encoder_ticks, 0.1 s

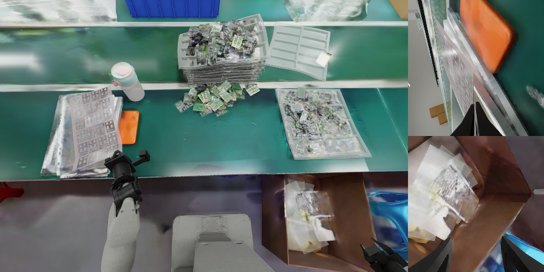R joints 40 0 -74 126 29 8 79, 87 -631 -66, 56 -16 -81, 54 -67 51, 49. L joints -11 25 8 -139 -92 34 73, 469 394 80, 77 46 -44, -41 -16 -90, 2. Camera 294 72 715, 35 -3 -94, -3 -100 2
2504,2051,1208,3478,2379,2142,2942,49,1918,2336,2135,471,997,2432,2880,2

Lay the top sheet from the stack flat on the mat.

2504,2051,1208,3478,2379,2142,2942,50,1981,2352,2147,448,983,2410,2900,0
